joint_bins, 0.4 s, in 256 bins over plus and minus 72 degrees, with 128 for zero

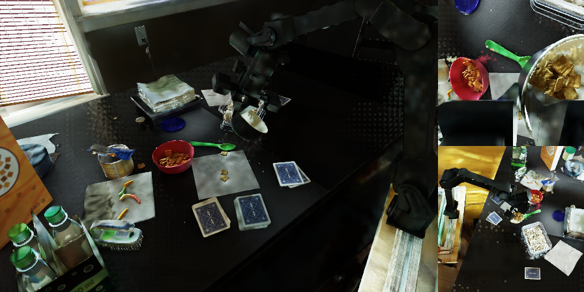R joints -10 108 86 -44 -14 42, 446 -32 134, 42 18 -89, -65 -62 -44, 4. Camera 96 477 503, 50 -61 -61, -80 -60 -6

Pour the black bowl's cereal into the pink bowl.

150 143 155 124 145 167 5
